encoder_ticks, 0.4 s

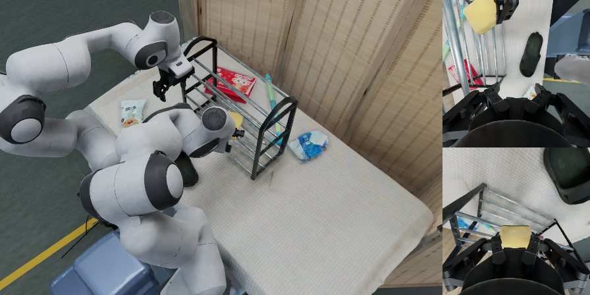R joints -26 -23 73 -153 63 167 98, 406 38 201, 43 23 -87, -46 89 1, 56. L joints -1 -40 1 -153 1 112 45, 330 252 303, -2 1 -100, -100 2 2, 85. Camera -145 -490 1299, 37 38 -85, 72 -70 0
1752,1783,2875,313,2767,3951,3168,56,2040,1593,2058,311,2061,3318,2562,85

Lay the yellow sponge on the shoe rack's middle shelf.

1743,1795,2878,320,2785,3967,3134,46,2040,1593,2058,311,2061,3318,2562,85
